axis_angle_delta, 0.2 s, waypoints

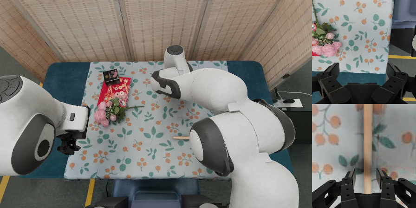R 664 -111 35, 0 0 -100, -100 -10 0, 38. L 334 248 311, -1 2 -100, -100 2 1, 85. Camera 194 -26 878, 41 0 -91, -3 -100 -1

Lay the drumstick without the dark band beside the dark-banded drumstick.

right position: -8.7 -3.5 2.8; rotation: 0.14 -0.28 0.95 0.2; gripper: 4.8
